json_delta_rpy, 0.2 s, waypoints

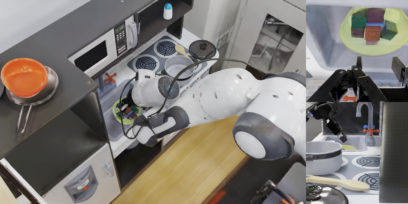R 795 34 25, 60 5 -80, -7 100 0, 52. Camera 226 446 1031, 40 -40 -82, -71 -71 0

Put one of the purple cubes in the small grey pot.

{"arm": {"position": {"x": -9.8, "y": -6.6, "z": 9.2}, "rotation": {"roll": 0.6, "pitch": -1.3, "yaw": 1.0}}}
